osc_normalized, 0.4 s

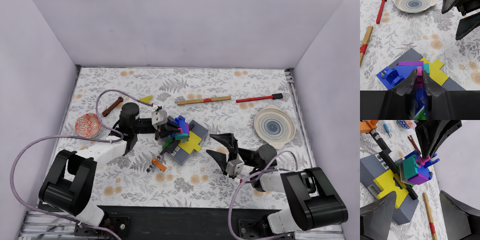R 282 -96 151, 18 98 1, 58 -12 81, 65. L 343 31 158, 13 -98 -14, -99 -12 -3, 7. Camera -5 10 909, 46 2 -89, 2 -100 0

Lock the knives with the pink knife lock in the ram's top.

[0.000, 0.000, 0.000, 0.000, 0.000, 0.000, -0.38, -0.004, 0.001, 0.001, 0.001, 0.001, 0.000, 1.00]
